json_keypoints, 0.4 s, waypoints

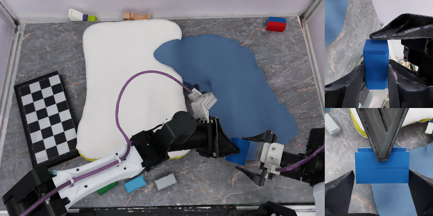R 178 -218 178, 35 85 -40, 93 -28 21, 75. L 193 -189 188, 15 -93 -32, -31 -35 88, 31. Camera 57 -14 884, 34 1 -94, -2 -100 -1
{"right": {"points": [136.1, -320.0, 225.4, 133.4, -204.7, 167.5, 222.3, -231.7, 187.8]}, "left": {"points": [175.0, -76.8, 227.0, 185.0, -198.1, 210.9, 200.9, -180.0, 165.9]}}

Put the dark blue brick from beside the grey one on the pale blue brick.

{"right": {"points": [136.4, -321.9, 230.3, 134.7, -206.4, 172.5, 223.8, -233.9, 194.2]}, "left": {"points": [175.0, -76.8, 227.0, 189.8, -192.6, 197.2, 196.1, -185.5, 179.6]}}
